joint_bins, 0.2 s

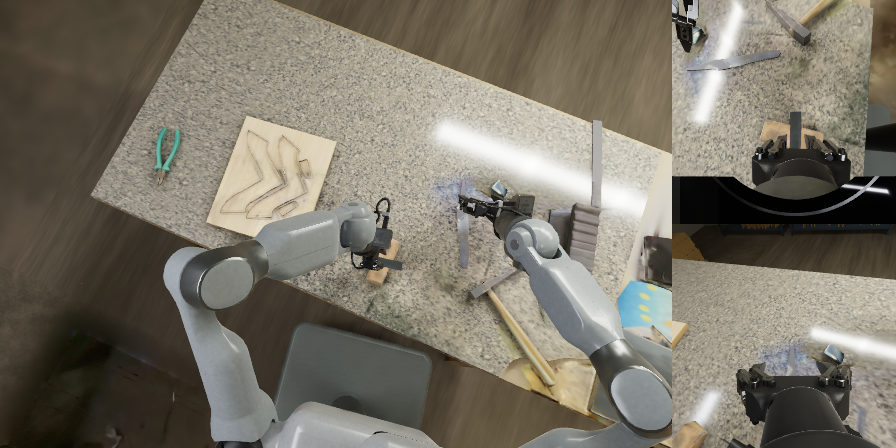R joints 60 51 -108 87 140 -27 14, 670 -159 89, 52 29 -80, 27 -95 -17, 89. L joints 111 70 -64 -98 -84 22 35, 453 35 59, 2 -34 -94, -100 -3 0, 33. Camera 195 94 1372, 24 6 -97, 25 -97 0

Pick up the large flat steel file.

129 148 119 126 150 128 148 255 128 128 128 128 128 128 128 97
